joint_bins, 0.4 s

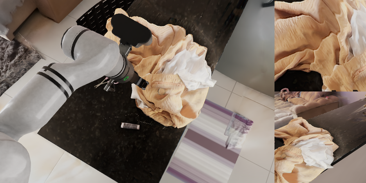R joints -39 58 2 -124 -50 -90 186, 233 -323 216, 76 21 -61, 27 -96 0, 62. L joints 63 66 -3 56 37 64 -174, 441 -12 89, 23 -29 -93, -72 -69 4, 31. Camera 125 47 738, 40 -7 -91, -17 -98 0

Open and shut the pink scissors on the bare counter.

128 128 128 128 128 128 128 255 172 115 110 118 125 130 208 126
